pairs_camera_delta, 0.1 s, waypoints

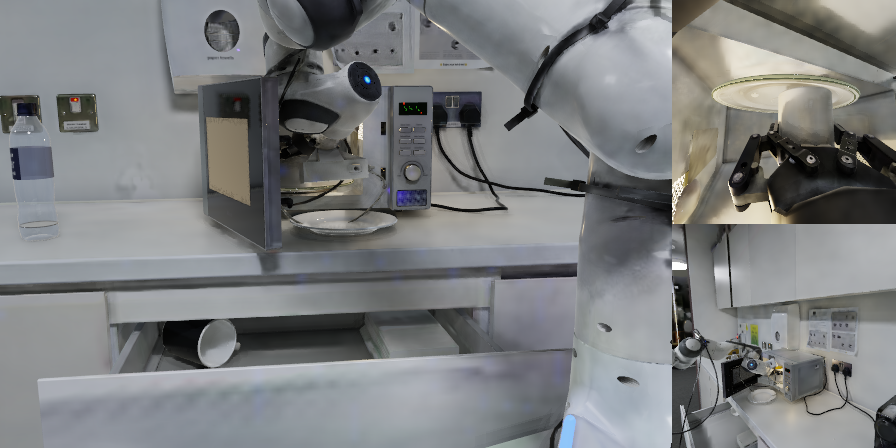R -97 -124 1285, -42 30 85, -88 10 -47, 82. Camera 214, -1 -98 -18

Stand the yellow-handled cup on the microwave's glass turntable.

position x=-4 y=-14 z=+12 rotation rx=+2.1 ry=-0.2 rz=+1.1 grip=-41
